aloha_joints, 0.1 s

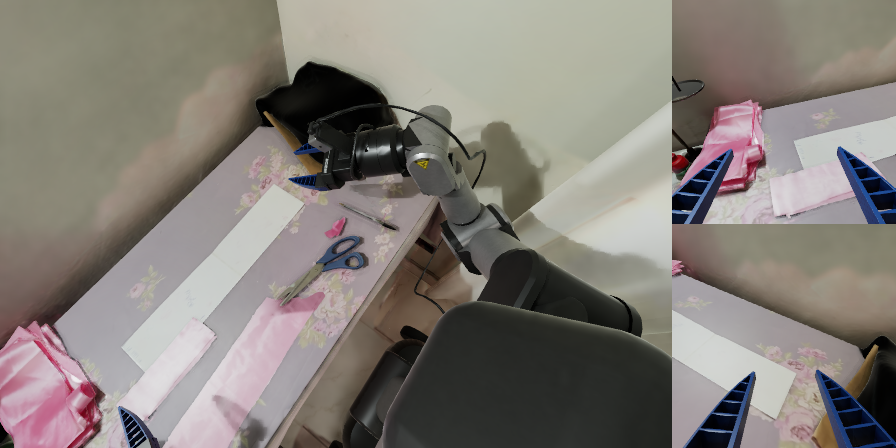R joints -20 -36 -26 -127 122 -84 75, 480 -268 181, 81 36 -47, 46 -88 11, 61. L joints -3 19 38 -136 -122 -70 -67, 436 316 174, 93 -26 -25, -27 -96 -3, 102. Camera 192 5 757, 22 -33 -92, -82 -57 1
[-0.050, 0.332, 0.666, -2.377, -2.126, -1.220, -1.161, 1.00, -0.350, -0.625, -0.461, -2.217, 2.135, -1.462, 1.313, 0.59]

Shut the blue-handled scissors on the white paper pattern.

[-0.050, 0.332, 0.666, -2.377, -2.126, -1.220, -1.161, 1.00, -0.338, -0.772, -0.386, -2.258, 2.058, -1.471, 1.389, 0.58]
